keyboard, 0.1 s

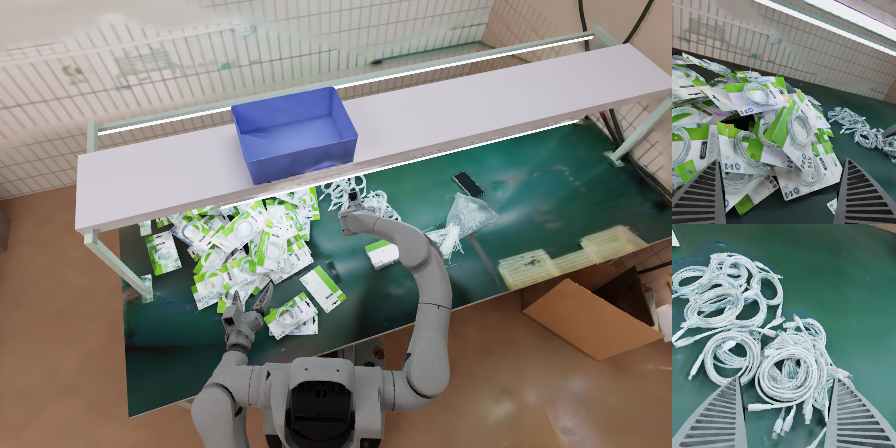R 156 1297 880, 25 74 62, 94 -34 2, 93. L -254 1223 497, 3 36 93, 95 -31 9, 119. Camera 1396, 2 85 53, 100 -2 0

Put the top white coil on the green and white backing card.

R> d5 f12 w10 i1 z2
